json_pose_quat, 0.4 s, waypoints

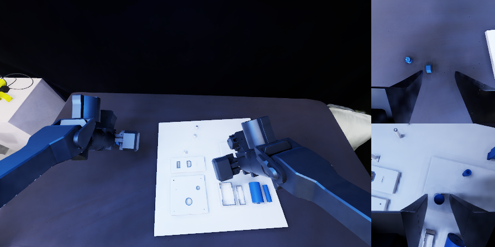R 369 -133 56, 39 12 -91, 30 -96 0, 35. L 436 267 63, 46 1 -89, -4 -100 -3, 52. Camera 186 22 548, 55 2 -84, 1 -100 -1
{"right": {"position": [0.369, -0.133, 0.056], "rotation": [0.032, -0.967, -0.146, -0.206], "gripper": 0.035}, "left": {"position": [0.436, 0.267, 0.063], "rotation": [0.011, -0.971, 0.025, -0.239], "gripper": 0.052}}

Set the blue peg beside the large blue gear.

{"right": {"position": [0.369, -0.133, 0.050], "rotation": [0.032, -0.967, -0.146, -0.204], "gripper": 0.000}, "left": {"position": [0.436, 0.267, 0.062]}}
